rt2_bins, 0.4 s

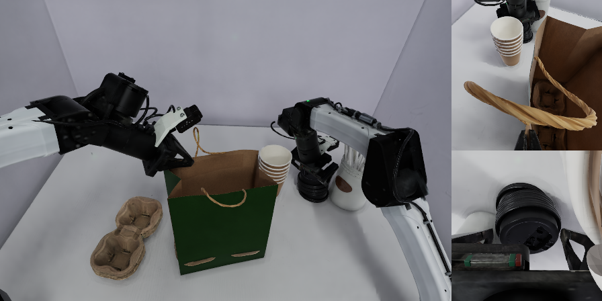R 455 -258 64, 9 -35 -93, 79 59 -15, 92. L 287 90 264, 27 -73 -63, -92 -38 4, 2. Camera -149 14 676, 75 -1 -66, 2 -100 3

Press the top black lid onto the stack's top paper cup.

0 128 127 128 127 130 128 48 128 128 128 128 128 128 252
